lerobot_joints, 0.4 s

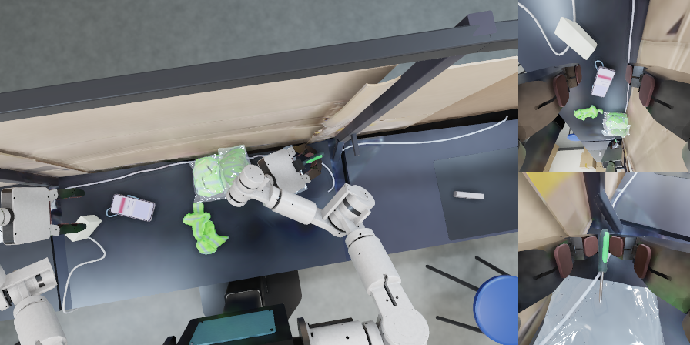R joints -41 95 35 -74 -9 129 106, 525 -365 39, 23 -69 -68, -96 -30 -3, 18. L joints -137 -57 103 -106 -69 133 -126, 466 493 184, -1 -21 -98, 99 -12 2, 102. Camera 398 -116 1446, 7 -2 -100, -17 -99 0
{"right_j1.pos": -40.9, "right_j2.pos": 94.9, "right_j3.pos": 34.7, "right_j4.pos": -74.3, "right_j5.pos": -9.2, "right_j6.pos": 129.3, "right_j7.pos": 105.6, "right_grip.pos": 18, "left_j1.pos": -137.5, "left_j2.pos": -57.0, "left_j3.pos": 103.0, "left_j4.pos": -105.7, "left_j5.pos": -68.8, "left_j6.pos": 132.9, "left_j7.pos": -126.1, "left_grip.pos": 100}

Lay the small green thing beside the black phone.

{"right_j1.pos": -42.5, "right_j2.pos": 92.3, "right_j3.pos": 31.3, "right_j4.pos": -84.1, "right_j5.pos": -7.6, "right_j6.pos": 134.0, "right_j7.pos": 105.5, "right_grip.pos": 17, "left_j1.pos": -137.5, "left_j2.pos": -57.0, "left_j3.pos": 103.0, "left_j4.pos": -105.7, "left_j5.pos": -68.8, "left_j6.pos": 132.9, "left_j7.pos": -126.1, "left_grip.pos": 99}
